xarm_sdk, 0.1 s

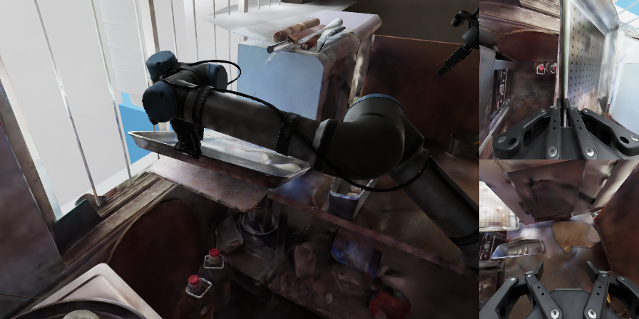R 379 -376 366, 45 -1 -89, -2 -100 0, 88. L 825 368 188, 4 -30 -95, 25 -92 30, 12. Camera 165 899 684, 57 -63 -53, -74 -67 0
right.set_servo_cartesian([378.7, -375.9, 366.2, -179.7, -26.7, -1.3])
right.set_gripper_position(850)
left.set_servo_cartesian([825.3, 368.4, 187.7, 162.5, 2.1, 14.5])
left.set_gripper_position(121)

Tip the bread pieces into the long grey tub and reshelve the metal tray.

left.set_servo_cartesian([824.7, 367.8, 185.7, 162.5, 2.4, 14.6])
left.set_gripper_position(0)
